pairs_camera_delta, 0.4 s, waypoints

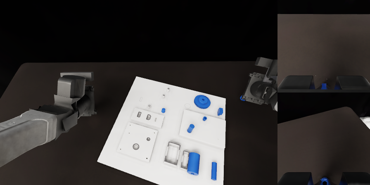R 423 16 651, 27 -16 95, 93 28 -22, 12. L -182 54 628, 1 -22 98, 100 0 -1, 7. Camera 559, -1 -59 -80

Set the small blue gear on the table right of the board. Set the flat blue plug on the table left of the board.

R: position x=+4 y=-18 z=-6 rotation rx=+3.5 ry=+1.2 rz=-0.9 grip=+16 | L: position x=+1 y=-7 z=-6 rotation rx=+0.8 ry=+0.1 rz=-0.1 grip=+14
